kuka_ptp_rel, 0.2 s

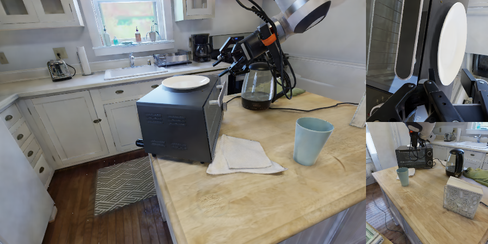R joints -4 23 -12 -102 78 123 -23, 740 -25 254, 55 65 -52, 32 41 85, 40. Camera 300 468 388, 72 -52 -46, -61 -79 -6

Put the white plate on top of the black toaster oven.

PTP_REL {A1 -0.76, A2 -2.50, A3 -0.50, A4 0.38, A5 -2.47, A6 -1.94, A7 2.43}
GRIP(80.8)
